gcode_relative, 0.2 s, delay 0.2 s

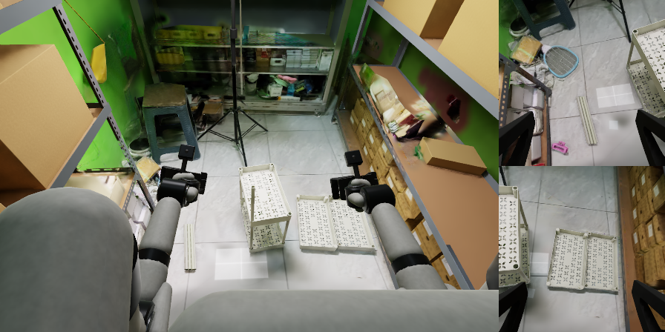R 592 -271 668, 75 -12 -65, 3 -98 21, 89. L 602 265 680, 76 11 -64, -4 -98 -21, 89. Base. Camera 64 62 1288, 70 -1 -72, 0 -100 1

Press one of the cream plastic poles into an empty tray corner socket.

T2 G91 G1 X0.0 Y0.0 Z0.0 A0.0 B0.0 C0.0 S89.0
M100 (base) 9.2 2.7 0.0
